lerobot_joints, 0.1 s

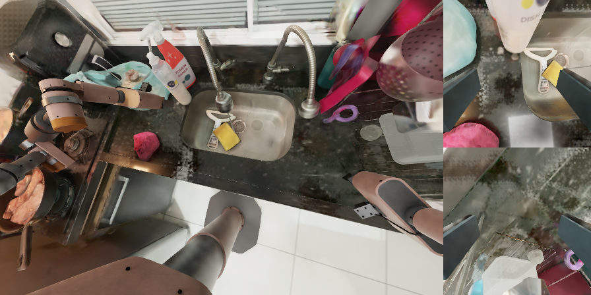R joints 136 -39 -117 -120 65 114 -96, 360 -419 257, 27 -1 -96, 61 77 17, 78. L joints -132 -68 149 -115 -30 97 -63, 536 237 285, 42 -13 -90, -8 -99 10, 78. Camera 303 -149 752, 21 25 -95, 22 -96 -20
{"right_j1.pos": 136.4, "right_j2.pos": -38.6, "right_j3.pos": -116.7, "right_j4.pos": -120.4, "right_j5.pos": 65.0, "right_j6.pos": 114.2, "right_j7.pos": -96.2, "right_grip.pos": 100, "left_j1.pos": -131.7, "left_j2.pos": -67.6, "left_j3.pos": 149.1, "left_j4.pos": -115.3, "left_j5.pos": -29.5, "left_j6.pos": 96.6, "left_j7.pos": -63.4, "left_grip.pos": 100}

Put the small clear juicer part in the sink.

{"right_j1.pos": 136.1, "right_j2.pos": -38.3, "right_j3.pos": -116.5, "right_j4.pos": -120.6, "right_j5.pos": 65.2, "right_j6.pos": 114.0, "right_j7.pos": -96.2, "right_grip.pos": 100, "left_j1.pos": -132.1, "left_j2.pos": -67.7, "left_j3.pos": 149.1, "left_j4.pos": -115.3, "left_j5.pos": -29.5, "left_j6.pos": 96.7, "left_j7.pos": -63.4, "left_grip.pos": 100}
